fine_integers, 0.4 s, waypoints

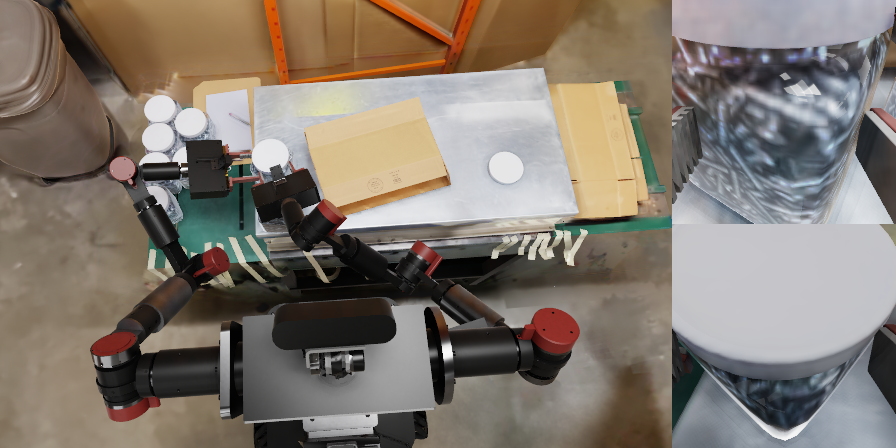R 457 117 270, 77 23 -59, 29 -96 1, 69. L 491 181 235, 10 -96 -25, -99 -11 0, 57. Camera -6 -3 1303, 29 -2 -96, -7 -100 0
45683,11748,27027,-26602,-4048,-13522,6887,49057,18110,23531,14817,-13283,11456,5719

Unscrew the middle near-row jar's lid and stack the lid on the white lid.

46364,10403,27047,-24751,-7640,-12561,4986,49066,18095,23560,14838,-13235,11354,5393
